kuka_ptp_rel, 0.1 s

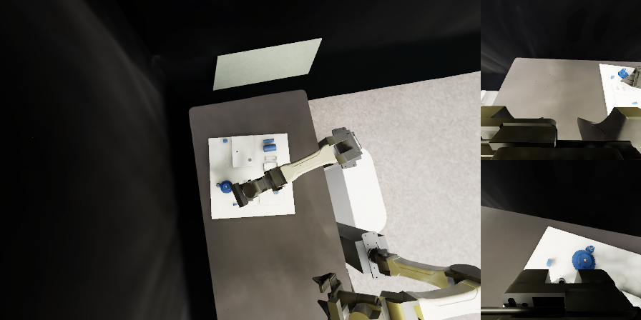R joints 13 121 87 -9 0 0, 526 -132 42, 70 16 -69, 22 -98 0, 10. L joints -1 71 71 -42 0 -1, 332 244 223, 74 -2 -67, -1 -100 2, 73. Camera 520 -124 1058, -2 -16 -99, -98 20 -1

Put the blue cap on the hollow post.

R: PTP_REL {A1 -0.01, A2 0.50, A3 0.22, A4 0.32, A5 0.00, A6 -0.01}
R: GRIP(0.0)
